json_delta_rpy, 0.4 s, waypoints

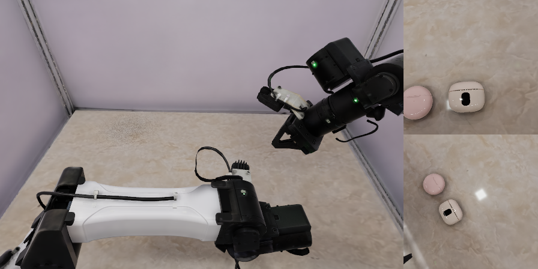R 264 -158 281, 27 52 -81, 86 -51 -4, 0. L 184 -66 154, 75 -1 -66, -6 -100 -6, 66. Camera -146 -6 657, 75 2 -66, 3 -100 0

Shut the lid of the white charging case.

{"right": {"position": {"x": 3.9, "y": -4.5, "z": -1.6}, "rotation": {"roll": -0.7, "pitch": -0.7, "yaw": -1.5}}, "left": {"position": {"x": -2.3, "y": 9.1, "z": 23.8}, "rotation": {"roll": -0.5, "pitch": -1.4, "yaw": 0.9}, "grip": 0.75}}
